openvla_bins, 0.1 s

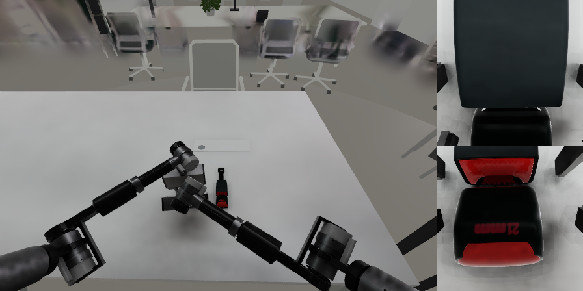R -118 217 846, -5 18 98, 99 -8 6, 82. L -129 193 883, 0 62 78, 99 -9 8, 82. Base. Camera 761, -1 -73 -68

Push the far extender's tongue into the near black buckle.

127 127 127 128 128 128 255 128 128 128 128 128 128 253 128 128 128
